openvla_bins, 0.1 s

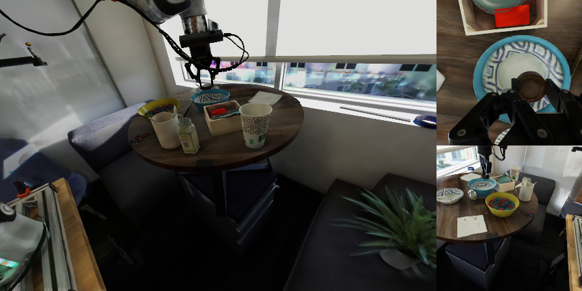R -47 -250 635, 15 80 59, -98 19 0, 44. Camera 301, -11 -79 -60

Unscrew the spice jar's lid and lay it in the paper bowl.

129 133 133 128 127 129 10
